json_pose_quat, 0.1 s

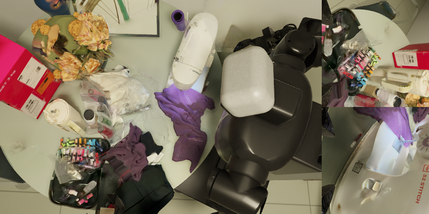R 112 -379 147, 62 41 -67, 58 -82 4, 76. L 376 453 249, 76 -29 -58, -36 -93 -1, 92. Camera 192 287 1258, 12 -26 -96, -90 -43 0
{"right": {"position": [0.112, -0.379, 0.147], "rotation": [0.106, -0.868, -0.283, -0.394], "gripper": 0.076}, "left": {"position": [0.376, 0.453, 0.249], "rotation": [0.079, 0.874, -0.166, 0.450], "gripper": 0.092}}

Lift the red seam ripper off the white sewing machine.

{"right": {"position": [0.119, -0.369, 0.138], "rotation": [0.097, -0.862, -0.306, -0.393], "gripper": 0.075}}
